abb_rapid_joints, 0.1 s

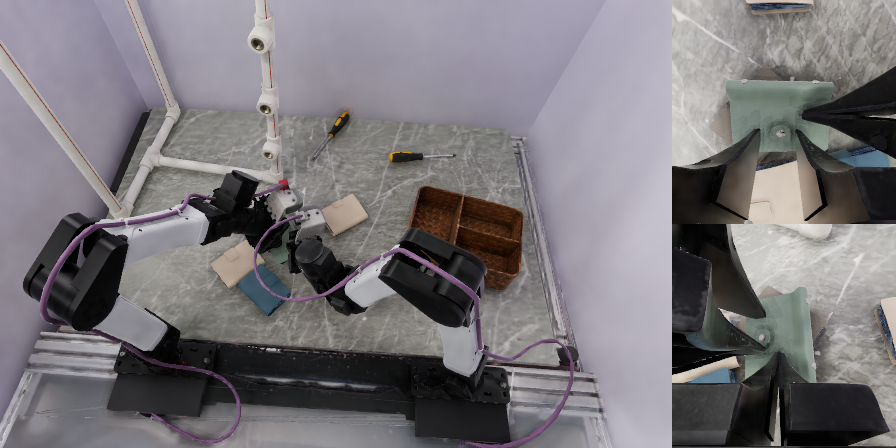R joints 62 111 42 48 26 21, 271 78 62, 78 54 -32, 50 -84 -20, 0. L joints -27 85 43 -10 18 24, 288 115 68, 39 -54 -75, -83 -56 -3, 37. Camera -180 -46 910, 52 2 -85, 7 -100 2
T_ROB_R: MoveAbsJ [62.4,111.0,42.3,47.7,25.9,21.4], vmax, fine, tool0;
T_ROB_R: g_MoveTo 0.0;
T_ROB_L: MoveAbsJ [-27.3,84.6,42.7,-9.8,17.7,23.7], vmax, fine, tool0;
T_ROB_L: g_MoveTo 36.7;

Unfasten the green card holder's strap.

T_ROB_R: MoveAbsJ [61.8,111.2,42.8,48.4,25.4,20.8], vmax, fine, tool0;
T_ROB_L: MoveAbsJ [-27.3,84.4,41.5,-9.8,16.7,23.1], vmax, fine, tool0;
T_ROB_L: g_MoveTo 35.6;
